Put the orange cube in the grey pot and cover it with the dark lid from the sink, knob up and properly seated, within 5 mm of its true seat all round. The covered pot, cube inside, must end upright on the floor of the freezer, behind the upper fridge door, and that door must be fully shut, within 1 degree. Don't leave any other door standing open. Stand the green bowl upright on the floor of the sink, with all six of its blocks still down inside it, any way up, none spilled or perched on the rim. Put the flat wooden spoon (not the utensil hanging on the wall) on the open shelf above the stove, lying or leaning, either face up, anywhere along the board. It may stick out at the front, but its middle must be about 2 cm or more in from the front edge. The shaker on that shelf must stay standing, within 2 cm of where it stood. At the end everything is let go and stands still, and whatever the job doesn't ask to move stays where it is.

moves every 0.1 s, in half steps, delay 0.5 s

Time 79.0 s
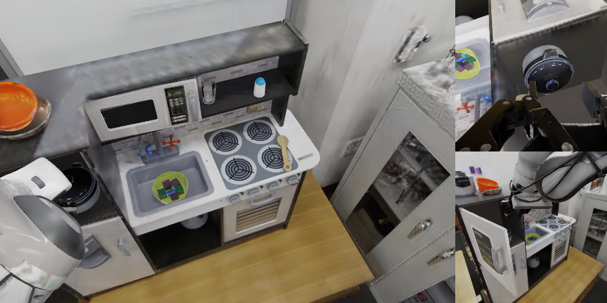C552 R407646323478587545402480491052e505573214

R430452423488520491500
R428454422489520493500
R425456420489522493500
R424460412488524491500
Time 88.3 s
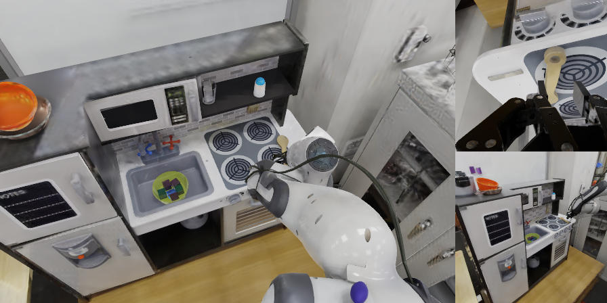C552 R548708399498582557400500497034e536606264

R502502506
hold
hold
hold
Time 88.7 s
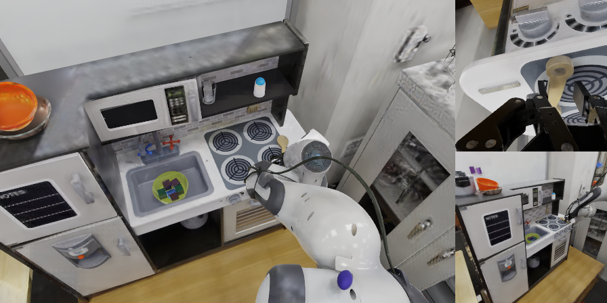C552 R548718405498582557400500497034e536613268

hold
hold
hold
hold
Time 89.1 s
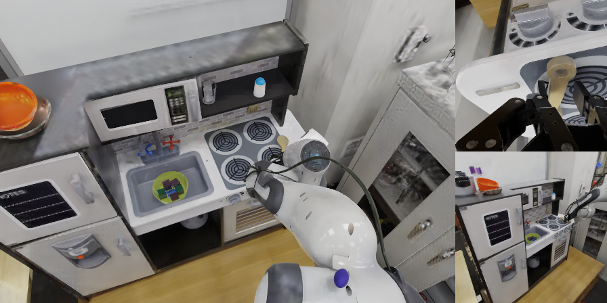C552 R548718406498582557400500497034e536615269

hold
R500500500500500500466
R500500500500500500466
R500498500500500500469
R500498500500500500479
R502480495500500500480
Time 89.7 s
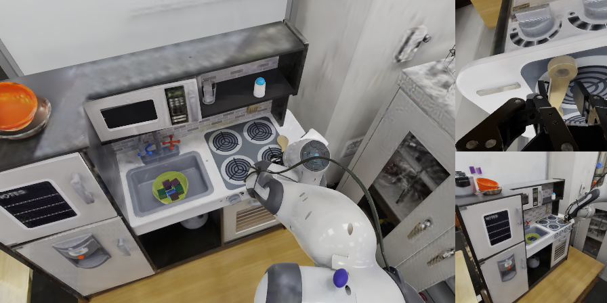C552 R548718406498582557400500497034e535615269

R503460490500500500480
R504452486
R503458484
R501482491
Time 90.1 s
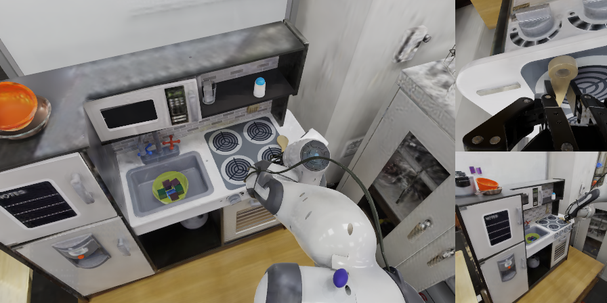C552 R548718406498582557400500497020e535614268

R501496496
hold
hold
hold
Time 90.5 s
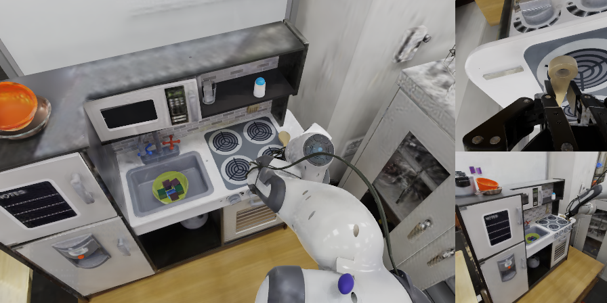C552 R549709404499582557400500497020e535610266

hold
R489470487
R480442473
R466400451498498501490
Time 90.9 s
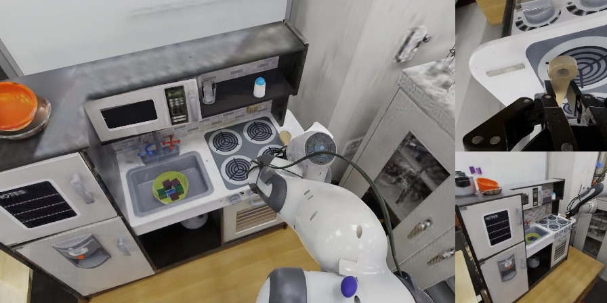C552 R549709404499582557400500497020e535607264

R461384437
R455378439498496501490
R451380445500494500490
R445394464500494500490
R441402478498492501490
R432420505497490499490
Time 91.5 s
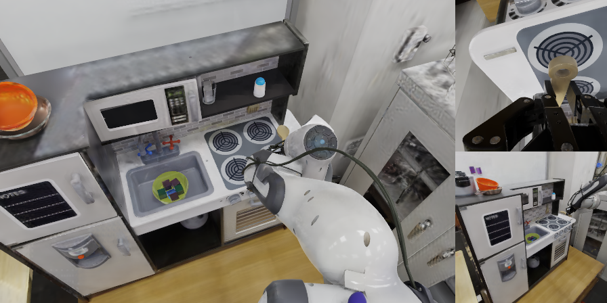C552 R543691397498582557400500496020e532596256

R428428523498488501490
R429456544500490500490
R437476556500492500490
R453510576
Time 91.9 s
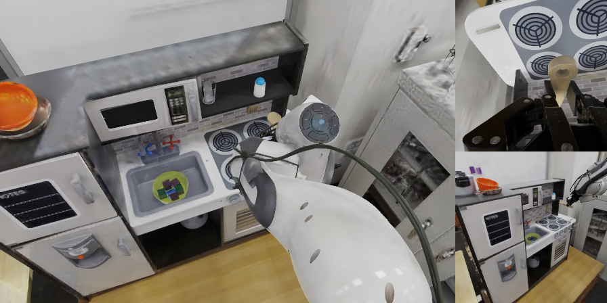C552 R532667389495582558400500490020e527584243

R459526589498498501490
R473526592
R481516591
R489510570
